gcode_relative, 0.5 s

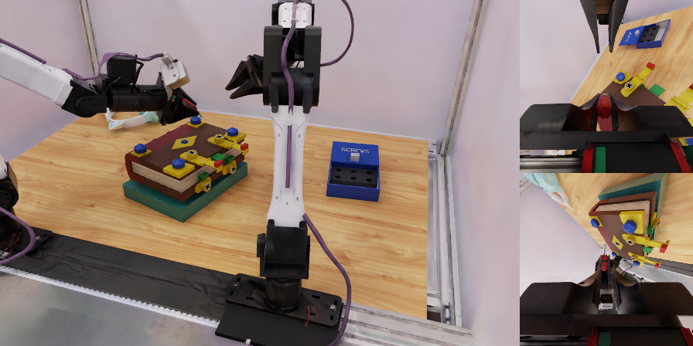R 375 -82 241, 4 67 -74, -60 -58 -56, 20. L 331 5 209, 70 -69 -18, -65 -52 -55, 21. Camera -556 -440 623, 81 26 -52, 30 -95 0

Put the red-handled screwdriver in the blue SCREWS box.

T1 G91 G1 X-0.6 Y10.0 Z-7.1 A0.1 B0.6 C-0.9 S21.2
T2 G91 G1 X0.0 Y-0.6 Z0.9 A0.1 B-0.1 C-0.2 S0.0
